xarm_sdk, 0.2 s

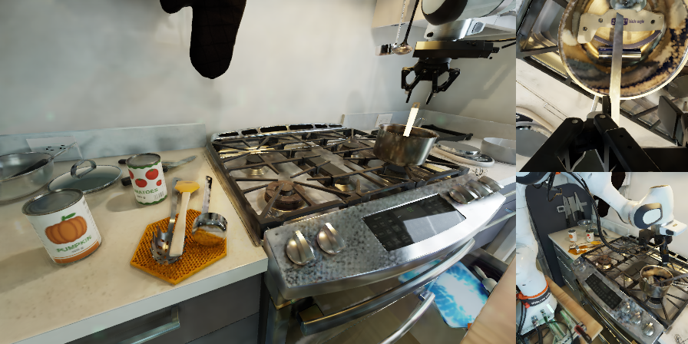R 502 -395 245, 13 -26 -96, 88 48 -1, 49. Camera 168 401 324, 76 -47 -46, -51 -86 4
arm.set_servo_cartesian([502.2, -394.5, 245.2, -179.5, 16.7, 118.7])
arm.set_gripper_position(471)

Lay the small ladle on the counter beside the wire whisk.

arm.set_servo_cartesian([507.5, -417.2, 245.5, -179.8, 16.0, 115.6])
arm.set_gripper_position(479)
